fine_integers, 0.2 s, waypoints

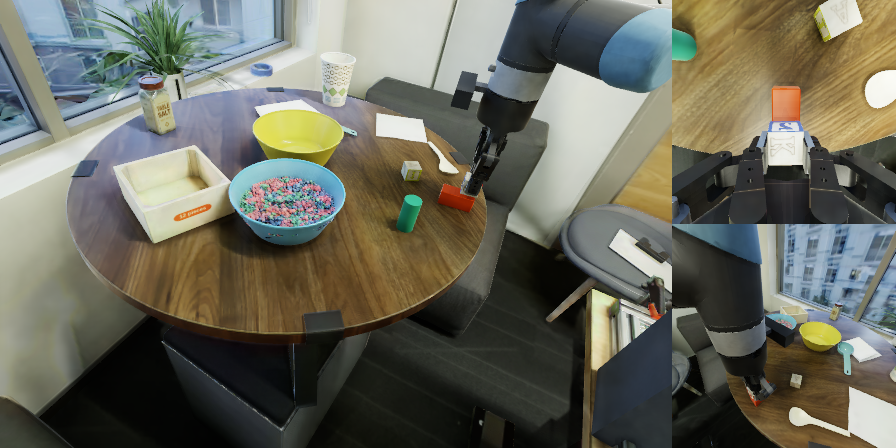R 413 -65 62, 0 0 -100, 23 -97 0, 27. Camera 352 516 392, 36 -66 -66, -83 -56 10
41271,-6545,6157,31178,3606,-50,2665

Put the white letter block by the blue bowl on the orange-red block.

41290,-6552,5726,31177,3671,-68,0
